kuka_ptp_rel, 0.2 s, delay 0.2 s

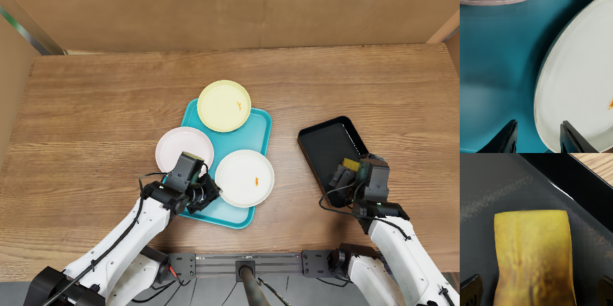R joints -9 61 18 -15 11 16, 239 -322 43, 51 -27 -82, -47 -88 0, 80. L joints -25 72 31 -29 19 -61, 197 92 54, 15 -44 -88, 48 -75 46, 31. Camera 66 36 788, 33 1 -94, -2 -100 -2

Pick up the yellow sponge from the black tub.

R: PTP_REL {A1 -0.12, A2 0.87, A3 -0.28, A4 1.10, A5 -0.17, A6 -0.32}
R: GRIP(80.4)
L: PTP_REL {A1 -0.51, A2 0.92, A3 -0.30, A4 1.40, A5 -0.20, A6 -0.49}
L: GRIP(30.8)
